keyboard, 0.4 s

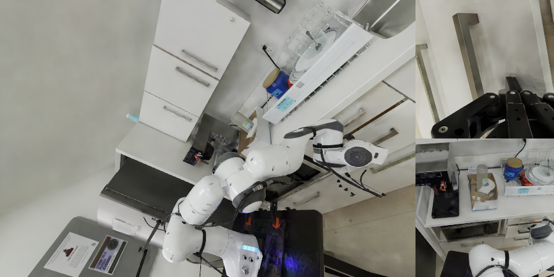R 57 778 754, 14 65 74, 49 -70 52, 0. Camera 544, -30 15 94, 45 89 0

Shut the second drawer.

> d5 w11
